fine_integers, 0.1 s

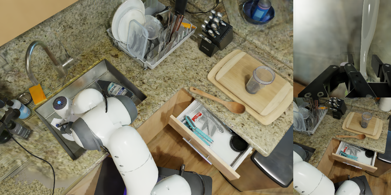R 356 508 -134, 8 4 -100, 40 91 7, 37. Camera 1 32 1081, 44 8 -90, 18 -98 0
35603,50823,-13425,6383,30052,879,3733

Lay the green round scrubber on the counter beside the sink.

35997,51381,-13719,6377,29943,902,3695
